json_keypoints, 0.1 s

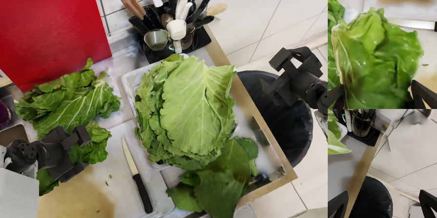R 442 -241 235, 79 3 -61, 32 -87 38, 89. L 471 290 102, 8 -46 -89, -99 -10 -4, 81. Camera 206 157 1009, 30 -13 -95, -39 -92 0
{"right": {"points": [347.2, -244.6, 308.2, 424.6, -193.8, 214.4, 459.7, -288.7, 255.5]}, "left": {"points": [462.1, 344.4, 208.7, 421.3, 284.6, 100.5, 521.5, 294.8, 104.0]}}

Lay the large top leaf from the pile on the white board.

{"right": {"points": [348.1, -245.6, 310.2, 425.6, -194.9, 216.4, 460.7, -289.6, 257.5]}, "left": {"points": [430.6, 350.1, 203.5, 388.3, 293.3, 94.9, 486.0, 300.8, 97.2]}}
